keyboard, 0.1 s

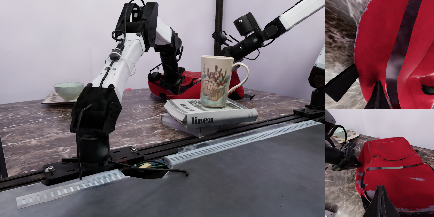R 212 121 1155, -68 52 51, 60 0 80, 4. L 51 228 1143, 18 85 49, 44 -52 73, 0. Camera 269, 0 25 97, 100 1 0

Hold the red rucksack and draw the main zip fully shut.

R> x4
